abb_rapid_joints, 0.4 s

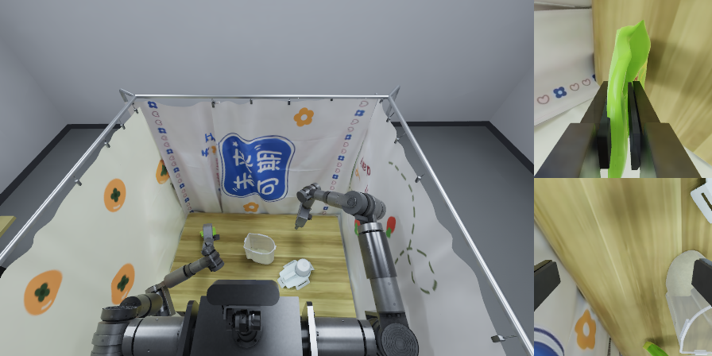R joints 16 94 -50 -59 -37 -50 -36, 593 -208 224, 5 18 -98, -96 28 0, 80. L joints -109 -83 154 -114 24 110 27, 527 279 187, 64 24 -74, -74 -7 -66, 7. Camera -124 -67 1369, 67 2 -74, 1 -100 -2
T_ROB_R: MoveAbsJ [15.9,93.5,-50.3,-59.5,-36.9,-50.4,-35.9], vmax, fine, tool0;
T_ROB_R: g_MoveTo 80.0;
T_ROB_L: MoveAbsJ [-108.9,-82.9,153.8,-114.2,23.5,109.6,26.9], vmax, fine, tool0;
T_ROB_L: g_MoveTo 7.0;

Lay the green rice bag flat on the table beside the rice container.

T_ROB_L: MoveAbsJ [-102.6,-84.6,153.8,-114.1,32.7,106.1,28.9], vmax, fine, tool0;
T_ROB_L: g_MoveTo 22.0;
